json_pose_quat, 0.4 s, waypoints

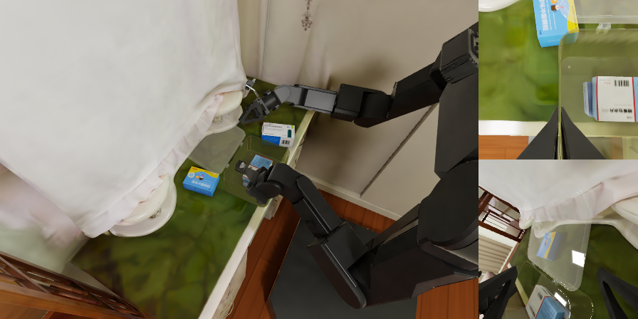R 526 -128 149, 54 75 -38, 40 -62 -67, 99. L 389 89 82, 52 0 -86, 2 -100 1, 3. Camera 228 458 809, 28 -52 -81, -88 -47 0
{"right": {"position": [0.526, -0.128, 0.149], "rotation": [0.429, -0.828, -0.059, -0.355], "gripper": 0.099}, "left": {"position": [0.389, 0.089, 0.082], "rotation": [0.001, 0.963, 0.012, 0.268], "gripper": 0.003}}

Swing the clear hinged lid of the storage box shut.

{"right": {"position": [0.555, -0.084, 0.140], "rotation": [0.447, -0.816, -0.035, -0.366], "gripper": 0.100}, "left": {"position": [0.386, 0.089, 0.077], "rotation": [-0.002, 0.966, 0.010, 0.257], "gripper": 0.000}}
